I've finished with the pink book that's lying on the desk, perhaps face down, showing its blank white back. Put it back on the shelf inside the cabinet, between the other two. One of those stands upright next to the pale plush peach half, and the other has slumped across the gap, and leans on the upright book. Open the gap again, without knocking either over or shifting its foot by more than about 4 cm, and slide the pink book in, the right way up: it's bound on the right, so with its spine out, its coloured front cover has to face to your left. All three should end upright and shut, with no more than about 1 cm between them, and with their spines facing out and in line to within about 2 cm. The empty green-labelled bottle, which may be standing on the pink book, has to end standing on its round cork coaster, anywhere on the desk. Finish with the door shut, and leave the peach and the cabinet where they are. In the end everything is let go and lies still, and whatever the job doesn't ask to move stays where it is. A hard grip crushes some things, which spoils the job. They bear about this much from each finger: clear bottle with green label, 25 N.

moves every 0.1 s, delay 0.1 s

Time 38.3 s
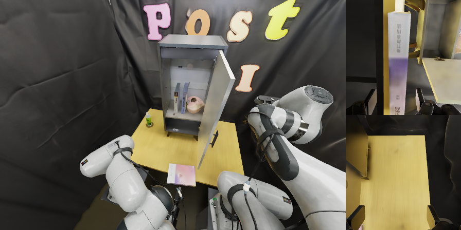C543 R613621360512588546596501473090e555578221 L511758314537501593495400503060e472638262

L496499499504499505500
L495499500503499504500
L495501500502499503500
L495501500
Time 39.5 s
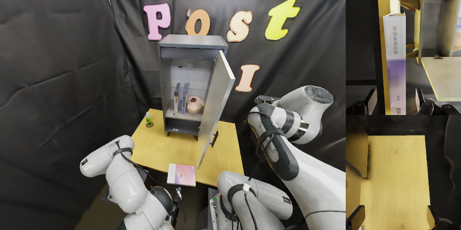C543 R613621360512588546596502473090e555578221 L511758313536500593500400500060e472639261

L502500514500499500490
L504500527500498500490
L505500541500498500490
L506501552
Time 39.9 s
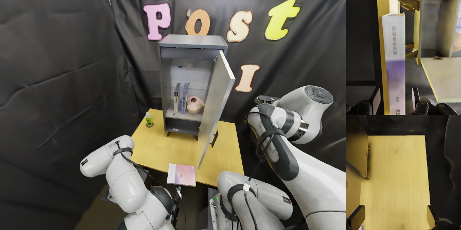C543 R613621360512588546596502473090e555578221 L511757316535499594500400499051e472639262

L505503550
L505504543497502500500
L504504527496503499500
L503504515496504499500
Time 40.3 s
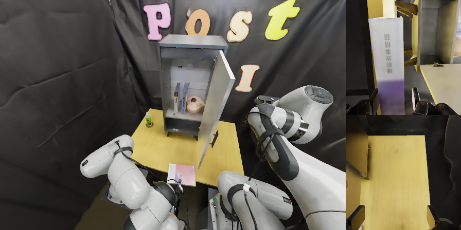C543 R613621360512588546596502473090e555578221 L512757329531497595501400496050e476640265

L503503506496504499500
L503503504496504499500
L503502504496504499460
L503502504496504499460
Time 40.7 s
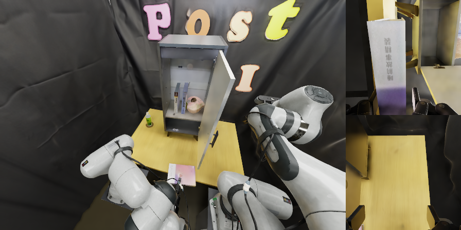C543 R613621360512588546596502473090e555578221 L512757330531497595500400497050e477640266

L502501504497504500460
L502499503498502500468
L501499502498501500469
L501499502498500500469
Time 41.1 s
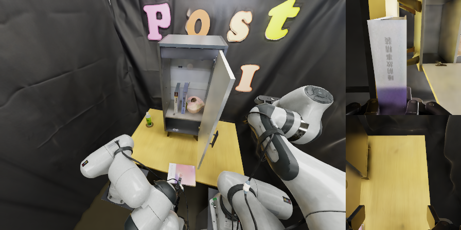C543 R613621360512588546596502473090e555578221 L512758331535499594500400499031e477639266

L501499501499500500469
hold
hold
hold
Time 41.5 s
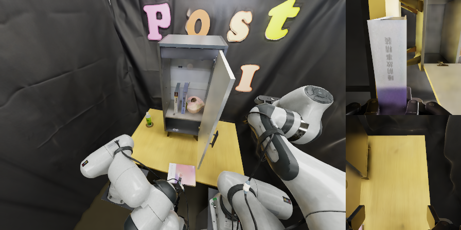C543 R613621360512588546596502473090e555578221 L512758331535500594500400500031e477637266

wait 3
L498487502
L494474504
L479460511
L464446517
L466429522500501493490
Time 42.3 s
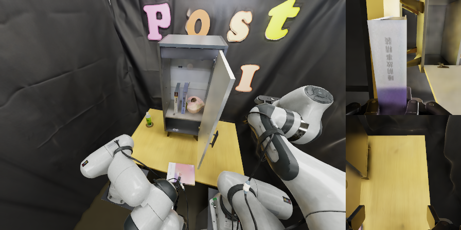C543 R613621360512588546596502473090e555578221 L511757332535502594500400502031e477636267

L473417523499502486490
L485431515499502488490
L494427514499503485490
L501423516499503481490
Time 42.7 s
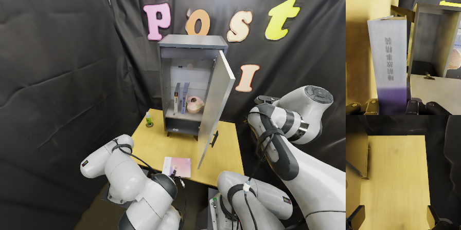C543 R613621360512588546596502473090e555578221 L502741340536500593488401505031e477621267

L503415520500504477490
L503429514502503483490
L503424513503504482490
L504419512504505479490
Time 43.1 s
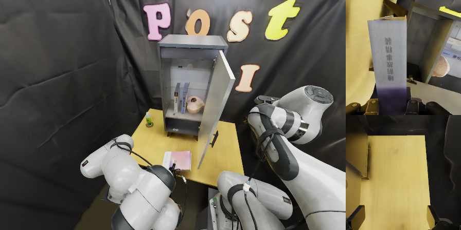C543 R613621360512588546596502473090e555578221 L501725347537498593470405509031e475608270

L505409515505507475490
L505424509506506481490
L505421510506506480490
L506418511506506478490
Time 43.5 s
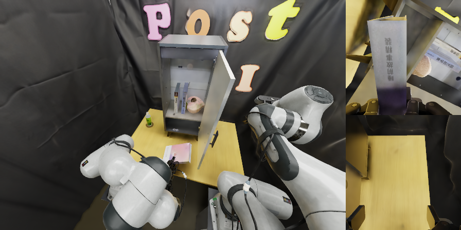C543 R613621360512588546596502473090e555578221 L501710353538490592453412510031e473598272

L507410516506507475490
L506426510506505481490
L504423512506505480490
L505421515506505478490
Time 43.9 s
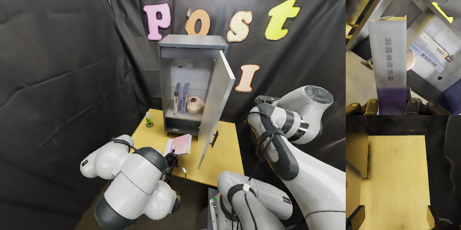C543 R613621360512588546596502473090e555578221 L502692360539480590435425512031e469588276

L506413521507506474490
L505429514506504481490
L504429518505504480490
L504428521504505478490
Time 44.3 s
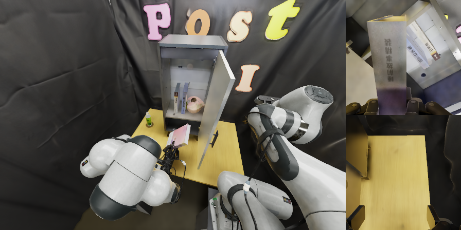C543 R613621360512588546596502473090e555578221 L502678368538471588423438513031e466581281

L505424531504506474490
L503422540503504472490
L501431542502502473490
L501439541501500475490
